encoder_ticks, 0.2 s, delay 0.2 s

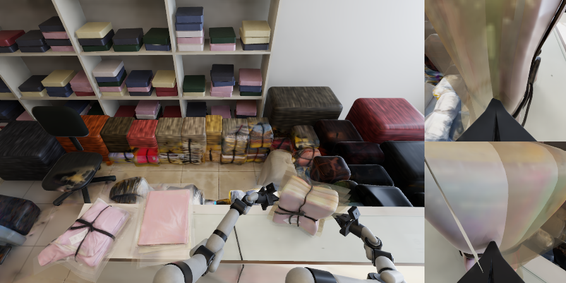R joints -29 74 -56 -56 81 -37 -60, 450 -499 218, 77 55 -33, 60 -80 4, 0. L joints -18 -18 -27 -66 -15 13 -51, 534 -255 205, 14 -93 -33, -99 -15 0, 0. Camera -52 53 1212, 71 3 -71, 3 -100 -2
1714,2893,1415,1414,2964,1623,1362,0,1847,1847,1740,1302,1881,2191,1466,0

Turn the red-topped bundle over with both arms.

1705,2889,1398,1381,2957,1630,1380,0,1849,1834,1732,1307,1876,2194,1474,0
